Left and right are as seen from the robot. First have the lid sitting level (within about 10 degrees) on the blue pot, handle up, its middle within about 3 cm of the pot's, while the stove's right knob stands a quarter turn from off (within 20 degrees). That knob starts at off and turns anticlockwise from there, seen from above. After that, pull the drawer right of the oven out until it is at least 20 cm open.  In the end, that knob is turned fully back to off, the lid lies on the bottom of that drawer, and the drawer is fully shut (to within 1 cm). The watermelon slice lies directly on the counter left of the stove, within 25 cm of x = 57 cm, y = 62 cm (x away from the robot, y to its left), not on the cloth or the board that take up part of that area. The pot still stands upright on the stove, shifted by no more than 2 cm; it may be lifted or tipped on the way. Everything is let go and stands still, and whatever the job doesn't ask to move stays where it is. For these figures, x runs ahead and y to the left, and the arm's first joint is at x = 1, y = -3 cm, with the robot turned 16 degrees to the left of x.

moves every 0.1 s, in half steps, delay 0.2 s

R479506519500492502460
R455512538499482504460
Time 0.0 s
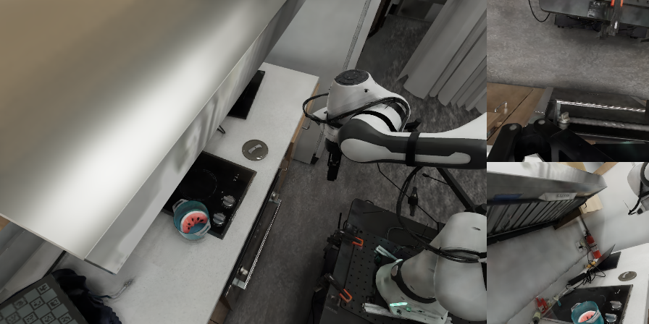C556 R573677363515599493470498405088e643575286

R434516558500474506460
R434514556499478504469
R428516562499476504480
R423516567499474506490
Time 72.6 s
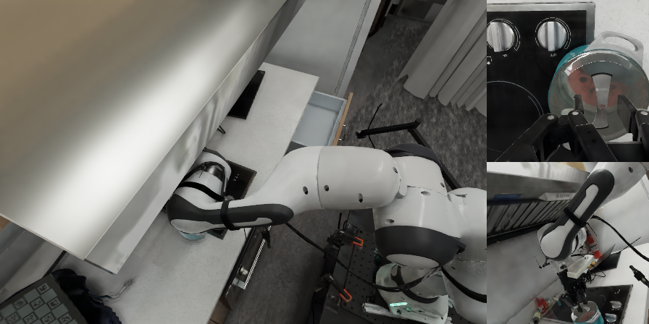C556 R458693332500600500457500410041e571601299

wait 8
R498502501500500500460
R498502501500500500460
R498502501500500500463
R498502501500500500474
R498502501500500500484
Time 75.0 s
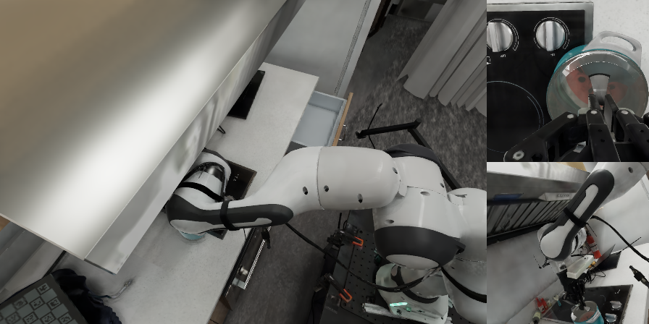C556 R458692332499600500457500410012e572601299

R571438547
R591452554497498495490
R608472556498496493490
R596484537496496493490
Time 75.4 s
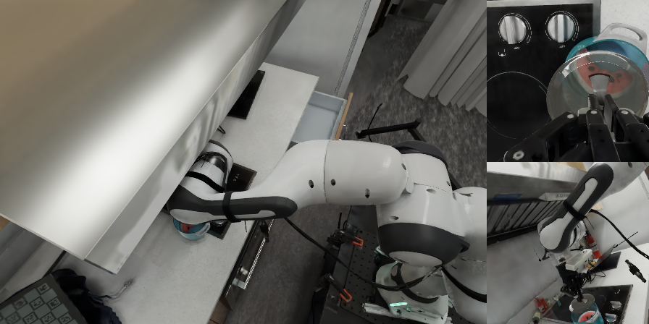C556 R460686339497600501455500411012e574598300

R596490535497494495490
R594490534497494497490
R601490542498494500490
R585488532498494500490
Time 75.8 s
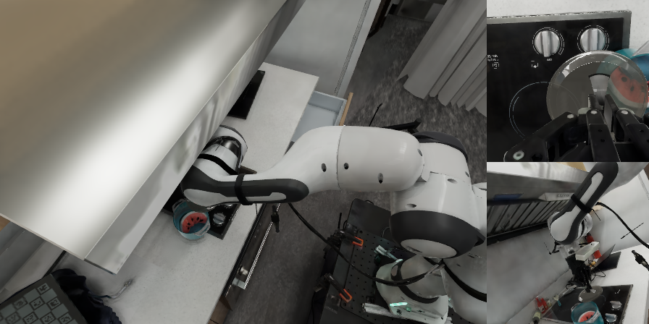C556 R469685346500600500455500411012e579595302

R588488535500494500490
R590488535500494500490
R596490543500492502490
R582490533500492502490
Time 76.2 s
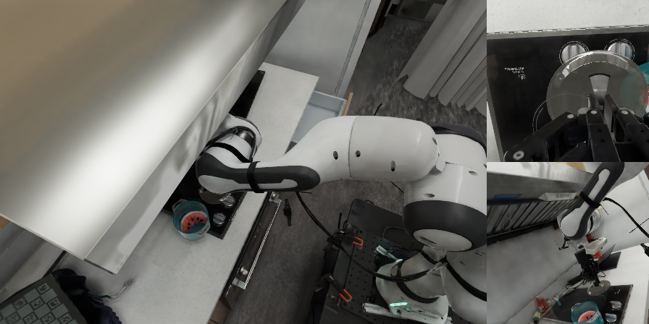C556 R480686355501600500454500411012e584591303

R586490534500492502490
R588490535500494500490
R593492540500494500490
R579490530500494500490
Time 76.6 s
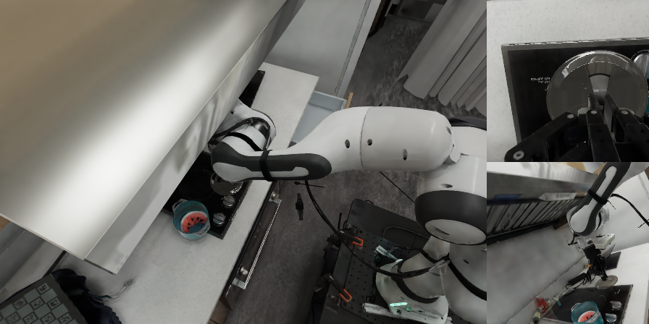C556 R489686363501600500455500411012e589588304

R582490533500492500490
R584490534501492502490
R591492542501492502490
R579492530502492500490
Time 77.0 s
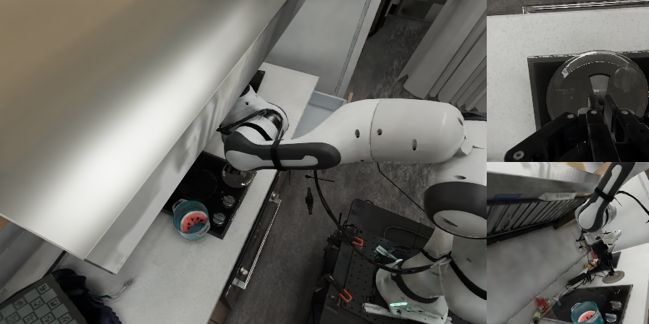C556 R497686369501600499454500411012e592586305

R581490531500492500490
R582490533500492500490
R591492542502492500490
R577492530502492500490
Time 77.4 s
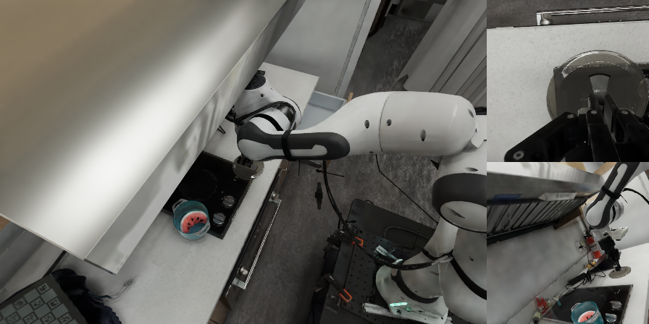C556 R507687378501600499455500411012e597584307

R579492530502492500490
R581492531502492500490
R587492539502492500490
R575492529502492500490
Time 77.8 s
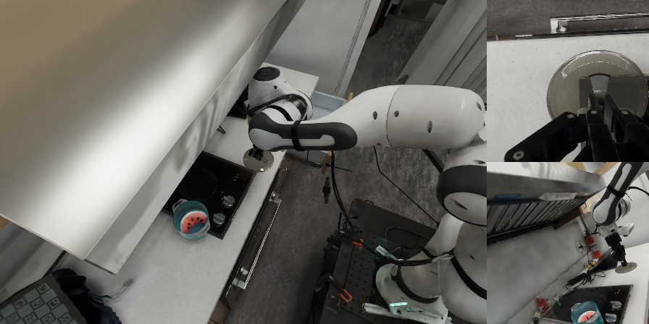C556 R517687386501600499455500411012e600583308

R578492532502492500490
R578492532502492500490
R585494538500492500490
R572492526500492500490
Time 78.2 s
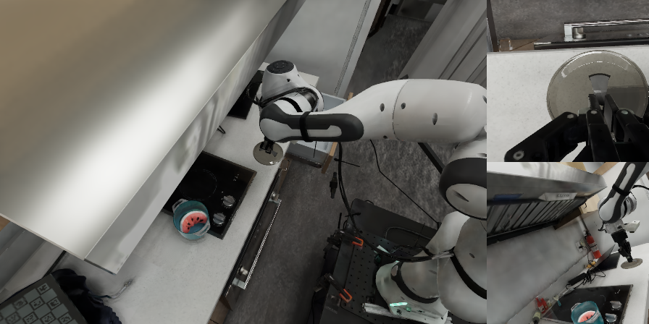C556 R526688393501600500455500411012e602583310

R573492529500492500490
R575492529500492502490
R581494537500492502490
R570494526500494502490
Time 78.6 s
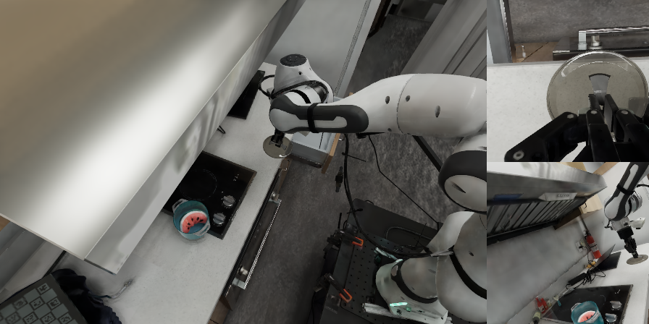C556 R535688401501600500455500411012e604582311

R569494528500494502490
R569496530500494502490
R574498535500492502490
R561498528499492504490
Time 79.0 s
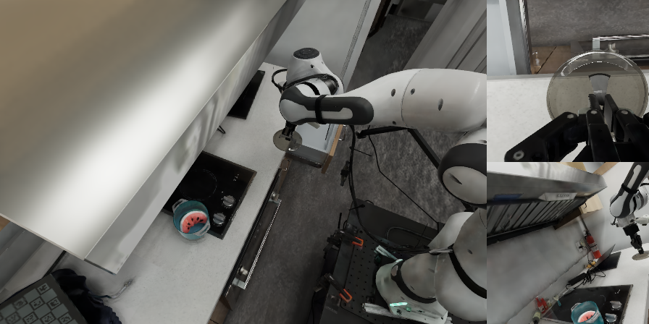C556 R546688409502600500455501411012e606582313

R560500532499494504490
R561504538500494502490
R567506546500494502490
R552506538500494502490
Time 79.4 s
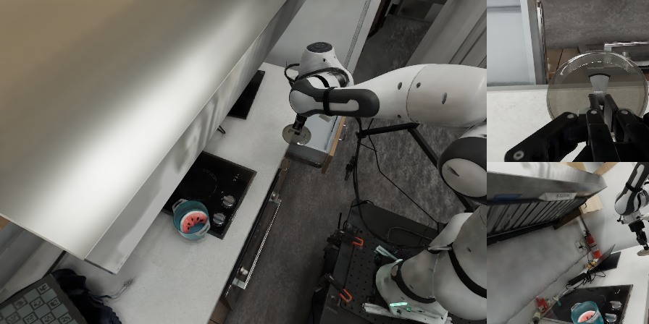C556 R555688415501600500455500411012e607583315

R552508546500494502490
R550510554500492502490
R554512565500492500490
R542510554500494500490
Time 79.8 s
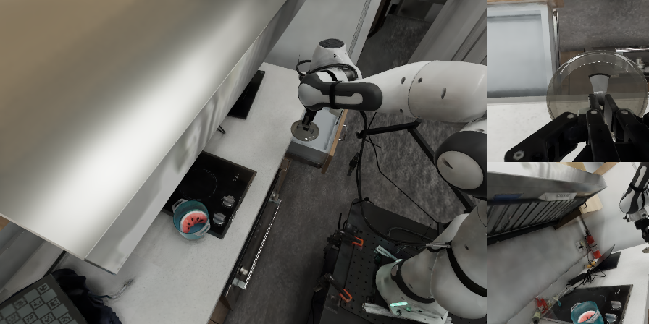C556 R564689422500600500455500411012e608584318

R541514560
R540518564498494500490
R543522573498494500490
R537518559498494500490
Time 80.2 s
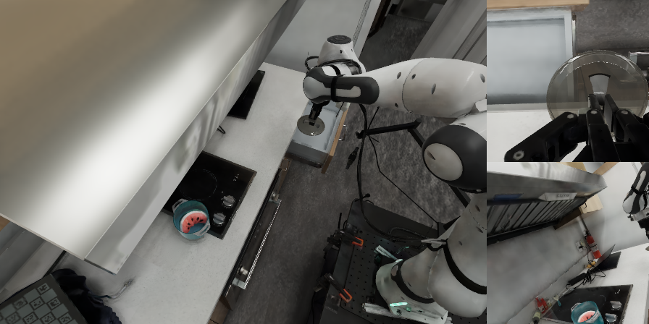C556 R571691431500600501455501411012e606586323

R536522563498494500490
R533524566496494499490
R535528575496494501490
R526522558496494501490
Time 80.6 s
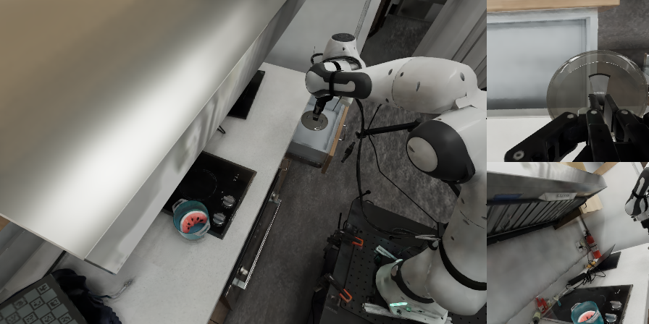C556 R576694440500600502455502411012e604590328

R526534554494494500490
R524544551494494500490
R523552557494494500490
R518542544494494500490
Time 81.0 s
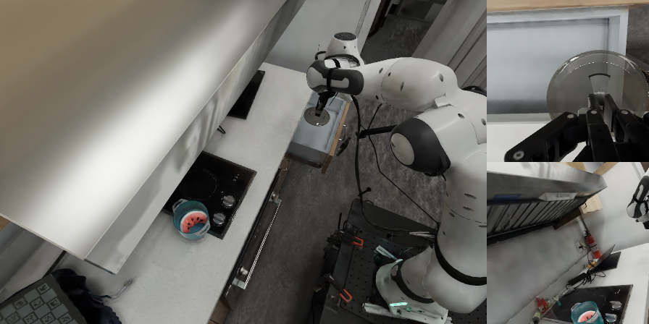C556 R582700451501600503455503411012e602598337

R513554536493494502490
R509564531493494502490
R509574529493494502490
R506558524495494503490
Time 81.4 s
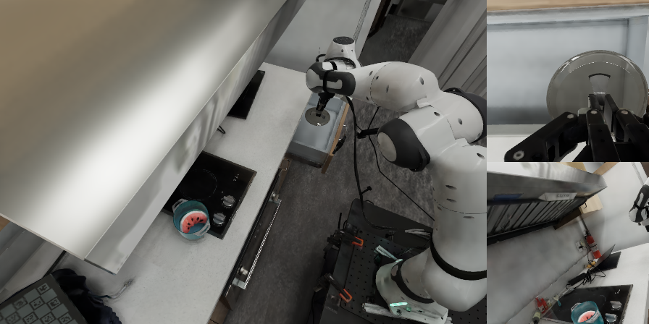C556 R585707457502600502456503410012e601604343

R503566519497494503490
R498572516499494504490
R497582512499494504490
R496566509499496504490
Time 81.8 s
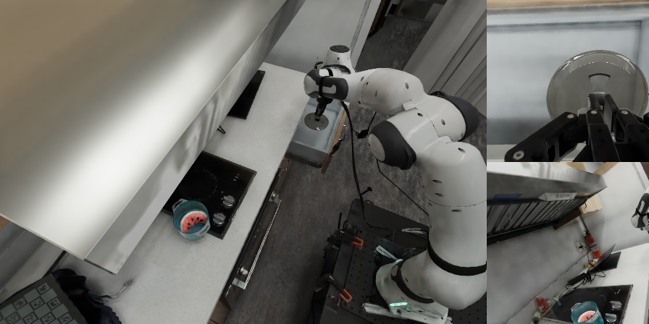C556 R587718459502600500456501410012e600611348

R496570507501496504490
R496572507501496504490
R497580505500496506490
R497564505499496506490
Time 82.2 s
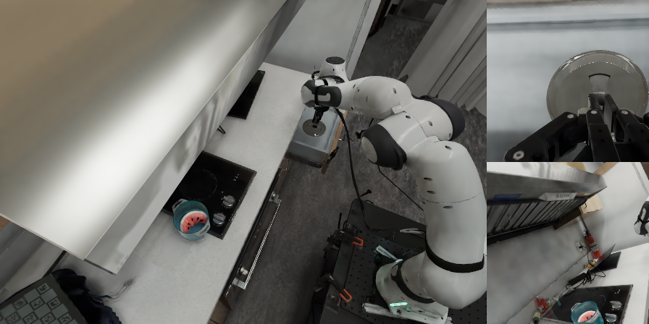C556 R587732460503600500456501410012e599617352

R497562505499496506490
R494554507501496504490
R494548507501496504490
R492542506500496506490
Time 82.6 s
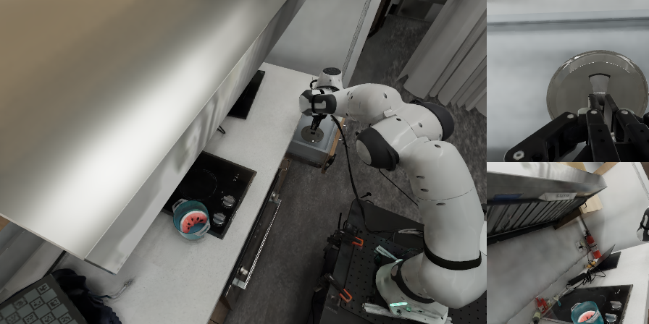C556 R587742460503600500456501410012e599623354

R492534506500496506490
R494522507500496506490
R494516507499496506490
R495514505499496506490
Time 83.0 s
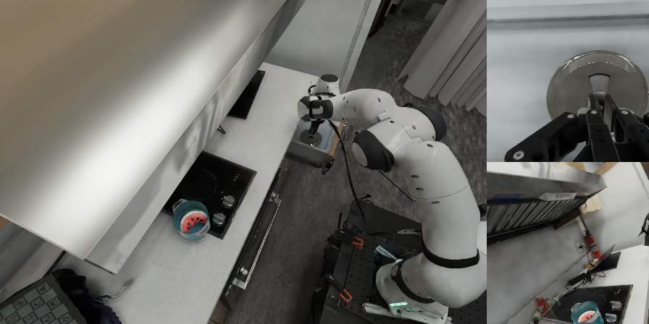C556 R587749460503600500456501410012e598626356

R493514504499496506490
R493516502499496506490
R493516504500496506490
R495514505500496506490
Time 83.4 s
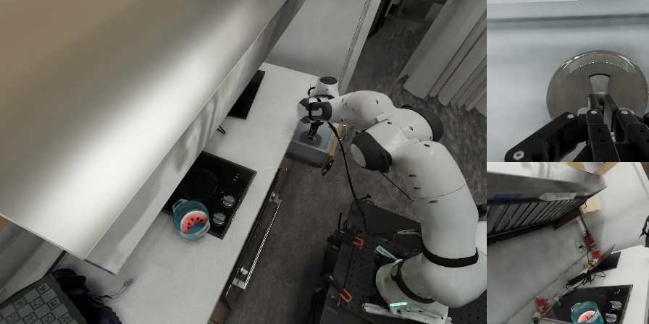C556 R587752460503600499456501410012e598628357

R495508505500496506490
R495502505500496506490
R495502503499496506490
R495502503499496506490
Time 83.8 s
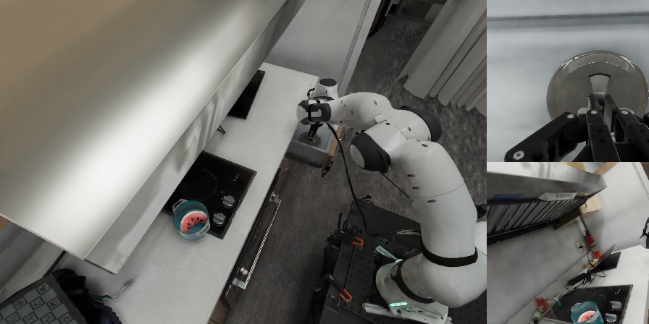C556 R587753460502600500456501410012e598630357

R495502503499496504490
R496502501499496504490
R496500499
hold
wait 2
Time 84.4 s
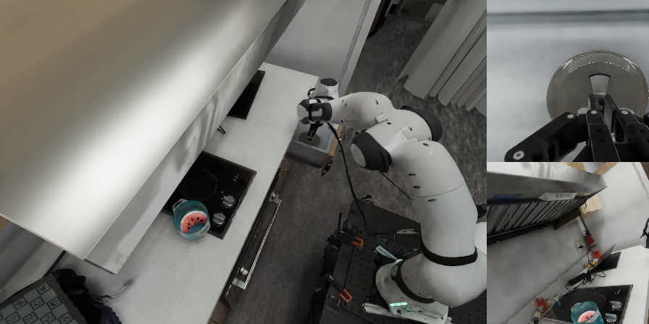C556 R586754461500600500457500410012e599630358

hold
hold
R500500498500500500518
R500500498500500500518
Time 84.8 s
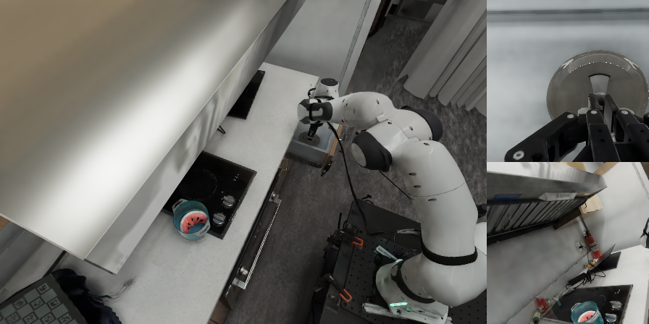C556 R586754461500600500458500409012e599630358

R500500498500500500518
R502498499500500500509
R506498500
R506498500
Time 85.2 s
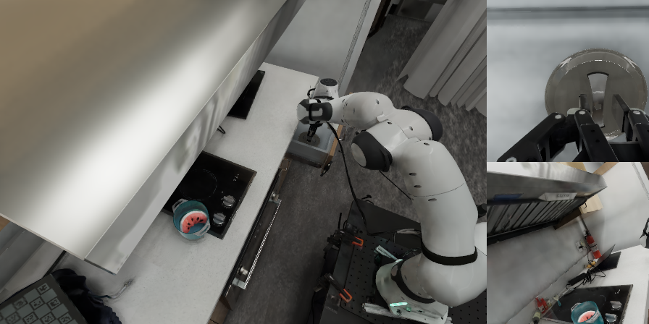C556 R586754461500600500458499409030e599630358

R504498499
hold
hold
hold
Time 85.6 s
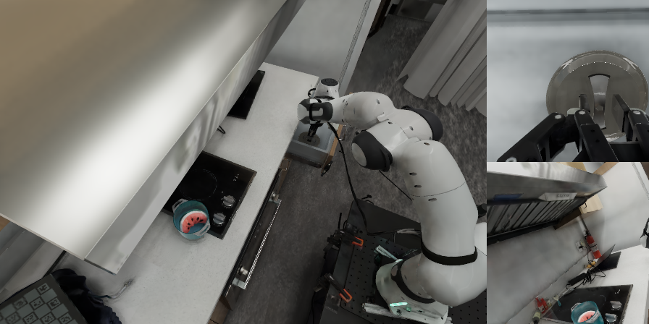C556 R586754461500600500458500409030e600630358

hold
R500476500
R501454502
R503418505
R505388503
R518364501
R532352496494502499500
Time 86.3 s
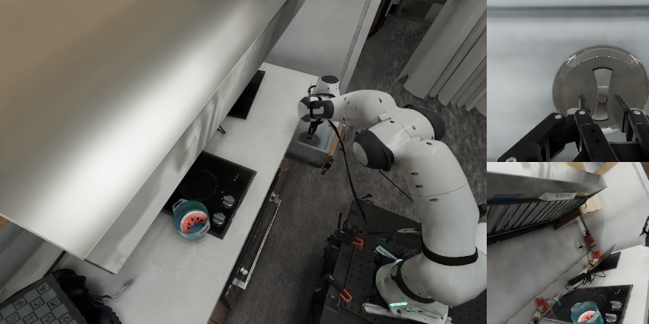C556 R586749463500600502459501409030e600627357

R565366496489502501500
R592384496484502504500
R606420498482502506500
R609446503482502506500
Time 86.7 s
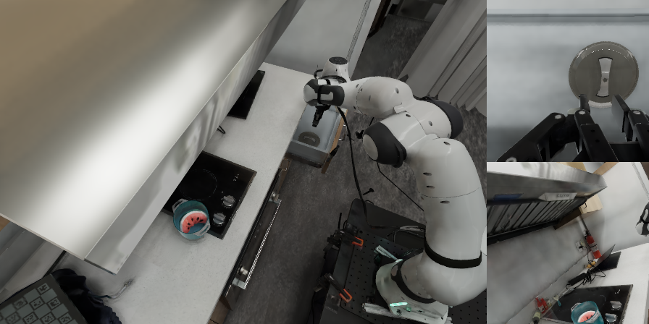C556 R592727466499600501459500409030e605619355

R595464508484500506500
R584474509485500509500
R576476511485498509500
R571480514487498509500
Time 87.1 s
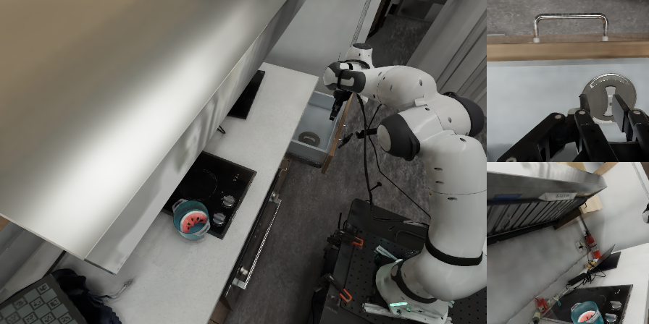C556 R610720466497600495458494410030e613616356

R569498505487500511500
R569514495487500511500
R566526486486500513500
R540548488489500512500
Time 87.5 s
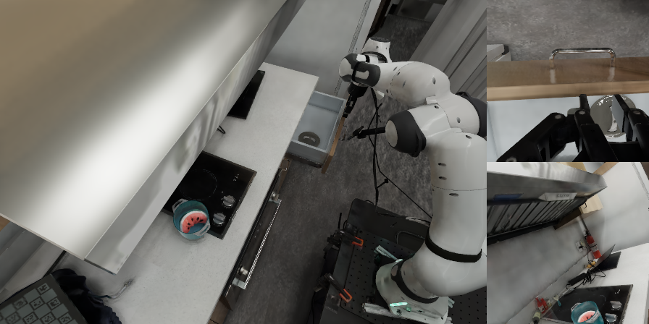C556 R624718466494599490458488410030e620618358

R517560492491500512500
R497564497493498511500
R489560501496498509500
R487540509498500508500
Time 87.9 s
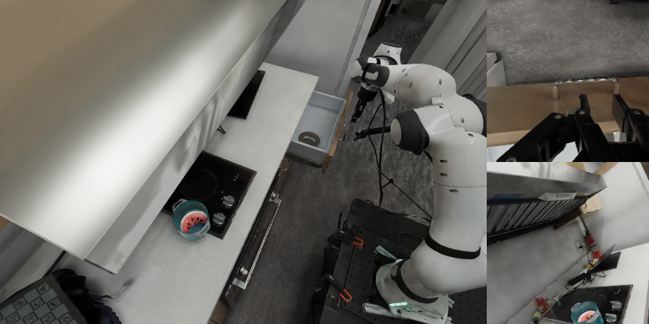C556 R632725463491598485459483411030e624620360

R485532517502500507500
R485526519502502507500
R484526521502502507500
R485526519502502507500
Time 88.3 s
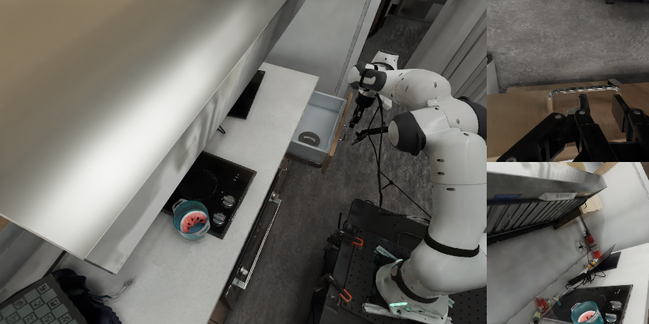C556 R631731462489598484460481410030e624623362

R487526519502502507500
R487526519503500505500
R487524519503500505500
R487522519503502505500
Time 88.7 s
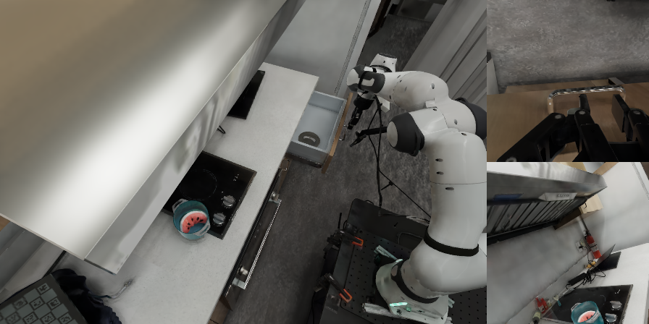C556 R631734462488598484460481410030e624625362

R489516518503502505500
R489510518503502505500
R490506516503502505500
R490504516502502507500
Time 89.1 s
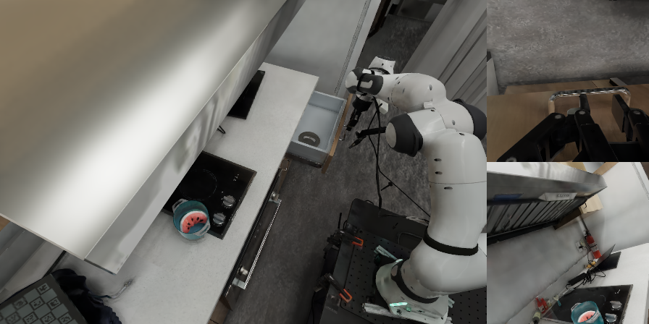C556 R630736463488598484460481410030e624626363

R490504516502502507500
R493504513
R496504509
R497502505
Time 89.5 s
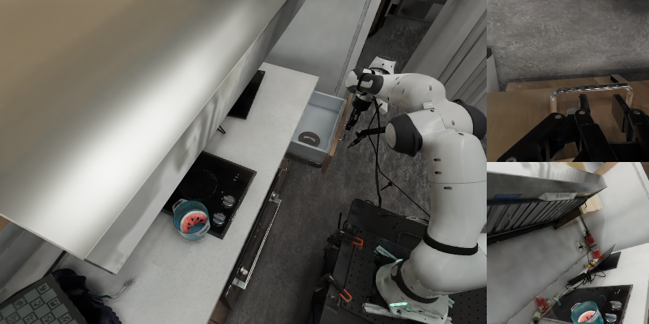C556 R629736464486598486460481410030e625627363

hold
hold
R499498496
R500498494
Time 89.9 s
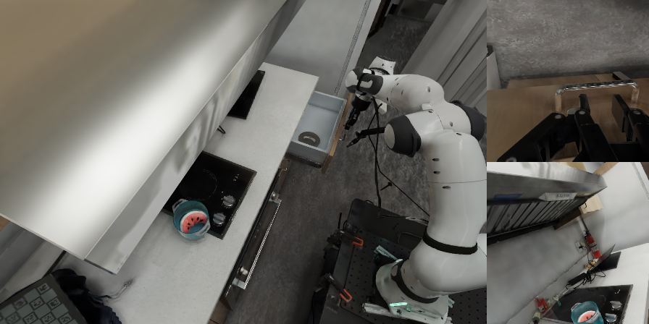C556 R629737466486598486460482410030e625628364

R500498494
R500498494
R500498494
R501498494
R501498496
R500498498
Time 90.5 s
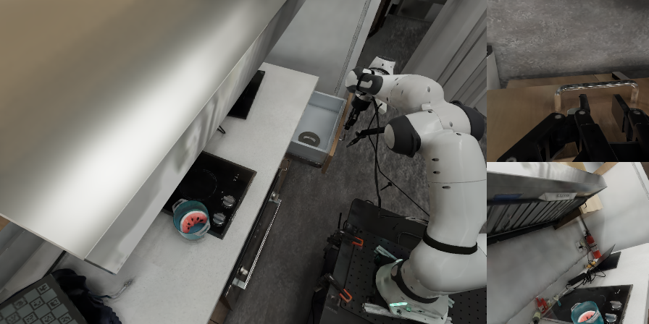C556 R629737465485598486460481410030e625628364

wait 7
R489496503
R479498509
R470498513
R465500516501500502500
R446506527507502506500
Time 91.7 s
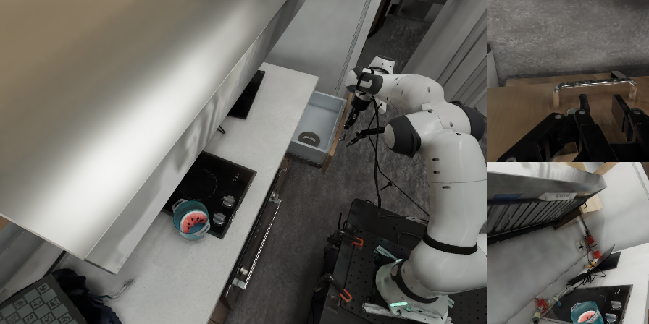C556 R627736465485598486461480410030e625628364

R429512538514504512500
R424512540515504514500
R407514549520506518500
R397514554524504520500
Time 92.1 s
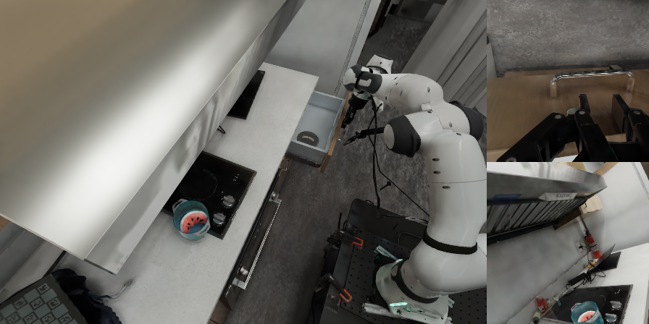C556 R622736468481597488461481410030e624629364

R412514548523504516500
R409514549524504519500
R409514549526504519500
R425514543523504516500
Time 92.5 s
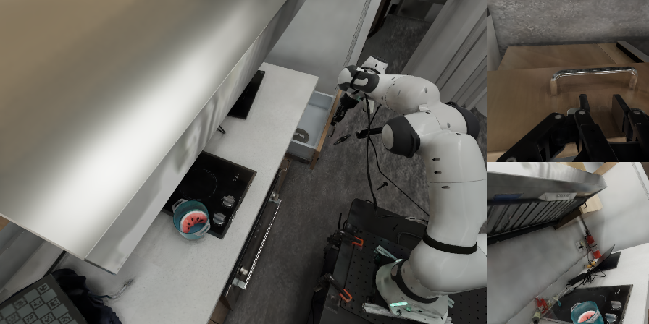C556 R609736473472596496461485409030e623629364

R420514546523504516500
R416514547522504518500
R428512541521504516500
R420512546522506518500
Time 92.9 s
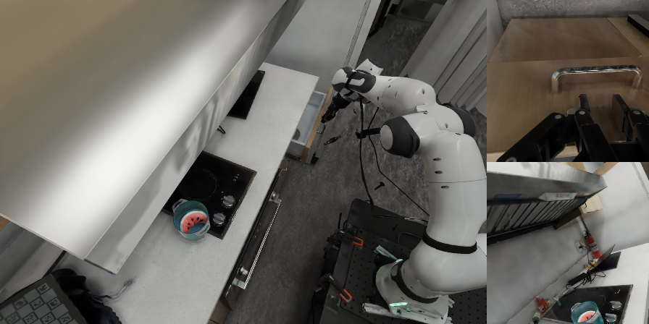C556 R600737477465594504461489408030e622630364

R415514549522506520500
R425512545520504518500
R427512543518504517500
R433512543517504515500
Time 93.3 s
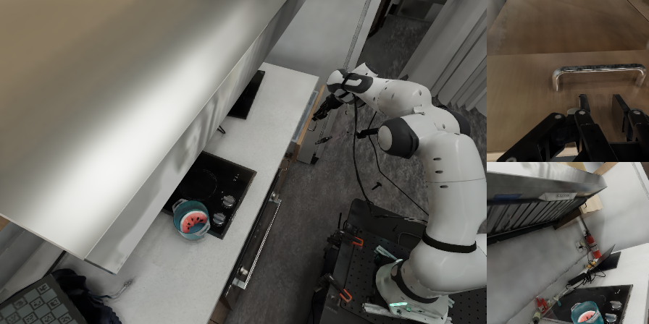C556 R589737483456589513460493409030e621633365

R438514540517504515500
R445514538515504512500
R459512531513502507500
R466512529511502507500
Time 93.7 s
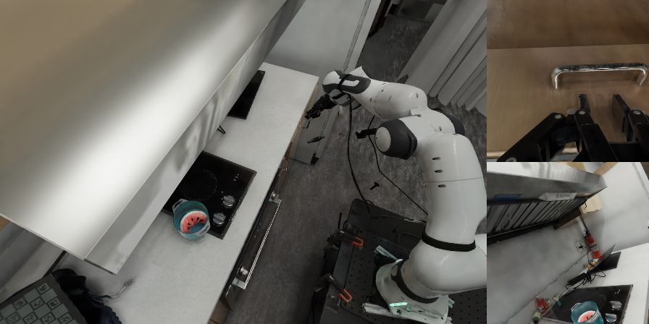C556 R582737486451585517459495409030e620635365

R470512528511502505500
R470512528511504505500
R473512526511504505500
R471512526511504505500
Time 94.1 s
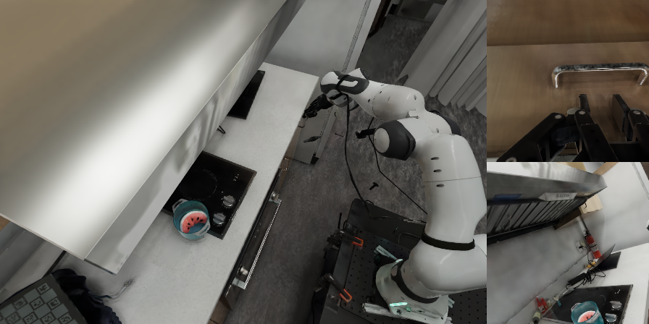C556 R578737488448583519459496409030e620637366

R471512526511504505500
R469512525511504505500
R469512525511502505500
R469510523509502504500
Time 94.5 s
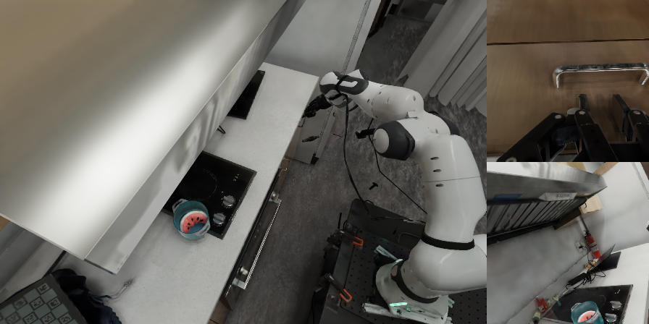C556 R577738488447582521459496409030e620638366

R467510523510502502500
R468508521510502502500
R468508521510502502500
R468508521510502502500
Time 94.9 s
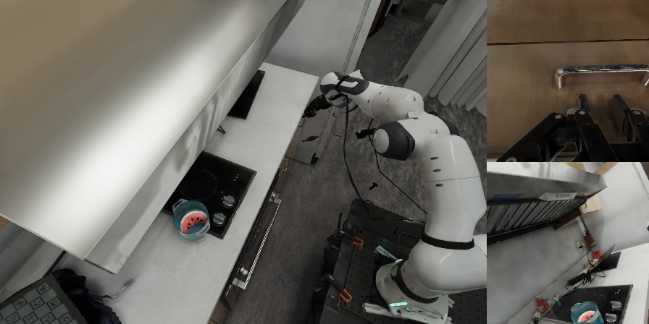C556 R577738489446582521459497409030e620638366

R468508521510502502500
R468508521510502502500
R487498511510502502508
R508488500510502502508
R538464481508502502506
R568446459506502500500
R563414431499502489500
R544388408493502480500
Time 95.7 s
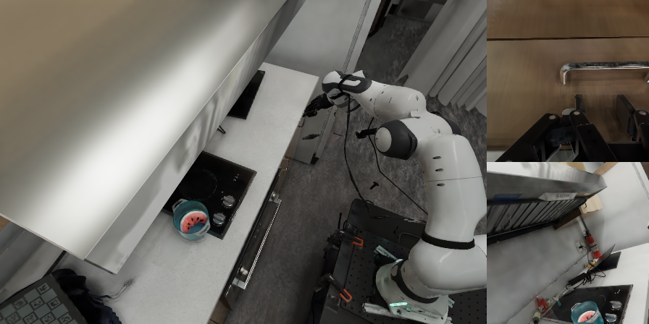C556 R579736490445580523459498409038e622636365

R511376385489502470500
R494374369485502463500
R496416387485502469500
R492430378485504469500
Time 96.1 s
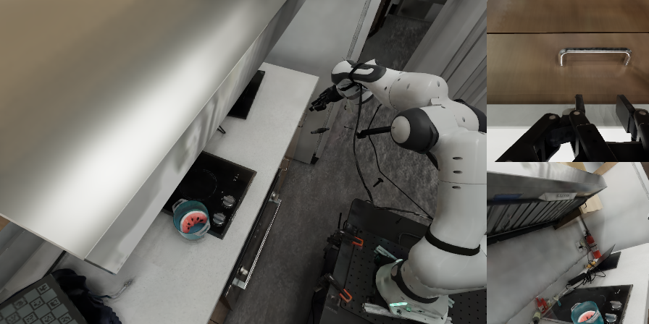C556 R584719483449583523459500409038e623620360

R494440370483504469500
R490454369483506469500
R482456374487506472500
R479462379488506474500
